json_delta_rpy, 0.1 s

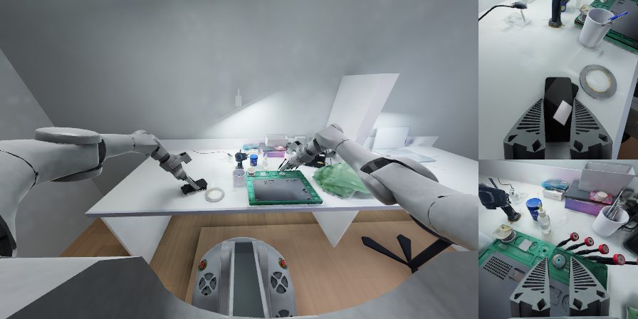R 502 -291 74, 52 24 -82, 41 -91 0, 54. L 411 296 31, 23 -38 -90, -81 -58 5, 71. Base. Camera -235 28 577, 87 -1 -50, -2 -100 0

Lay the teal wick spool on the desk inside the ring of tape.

{"right": {"position": {"x": 0.6, "y": 1.2, "z": -1.7}, "rotation": {"roll": 0.2, "pitch": 0.0, "yaw": 0.1}, "grip": 0.46}, "left": {"grip": 0.50}}
